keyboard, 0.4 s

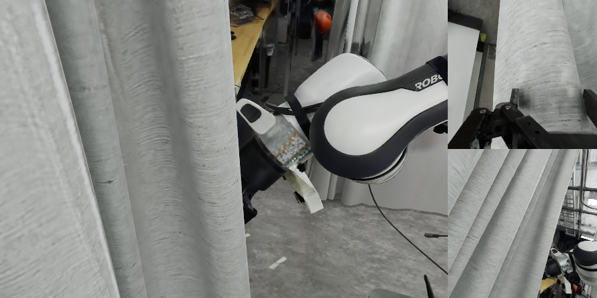R -44 398 443, -70 70 -13, 19 2 -98, 70. Camera 736, 0 51 86, 100 0 0

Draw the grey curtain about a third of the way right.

> a9 s44 x36
